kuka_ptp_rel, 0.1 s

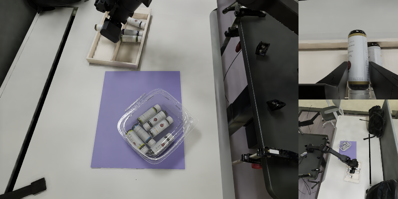R joints -18 157 133 -27 -7 -9, 633 -189 63, 63 -8 -78, -13 -99 1, 22. Camera 437 349 577, 5 -45 -89, -100 -7 -2

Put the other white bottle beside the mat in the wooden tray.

PTP_REL {A1 -0.07, A2 0.00, A3 0.01, A4 -0.01, A5 -0.07, A6 -0.10}
GRIP(16.7)
